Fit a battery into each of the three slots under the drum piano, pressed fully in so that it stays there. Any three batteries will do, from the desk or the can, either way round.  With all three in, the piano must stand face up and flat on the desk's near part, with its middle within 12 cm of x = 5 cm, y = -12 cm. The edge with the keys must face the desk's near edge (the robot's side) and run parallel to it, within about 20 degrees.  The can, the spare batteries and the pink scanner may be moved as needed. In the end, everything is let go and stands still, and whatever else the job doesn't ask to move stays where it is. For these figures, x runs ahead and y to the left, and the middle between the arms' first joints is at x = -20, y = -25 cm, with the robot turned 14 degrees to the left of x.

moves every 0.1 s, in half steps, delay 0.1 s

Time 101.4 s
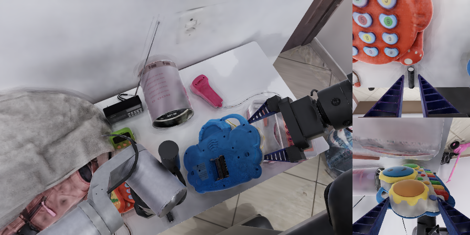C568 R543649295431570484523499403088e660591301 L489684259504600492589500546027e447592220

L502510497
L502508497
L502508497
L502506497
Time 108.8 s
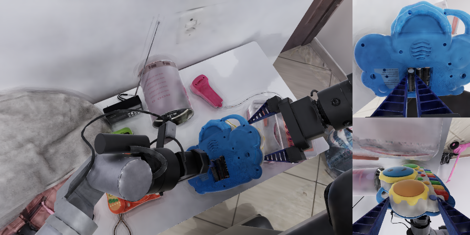C568 R543649295431571483523499403088e660591301 L520662283567570525568429518019e445594212

hold
hold
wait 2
L489490498
L480482498502502501500
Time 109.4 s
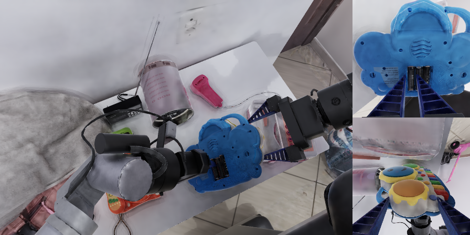C568 R543649295431570484523499403088e660591301 L520662283567570524568429518021e445594212

L486486501
L495496501
L500498500
hold
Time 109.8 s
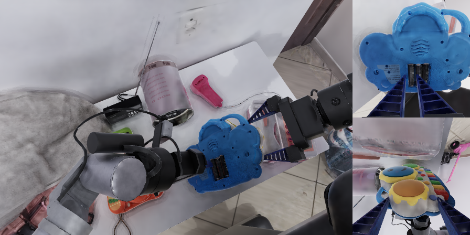C568 R543649295431570484523499403088e660591301 L518660283567570525569429517021e445593210

L500500500500500500485
L500500500500500500485
L500500500500500500493
hold
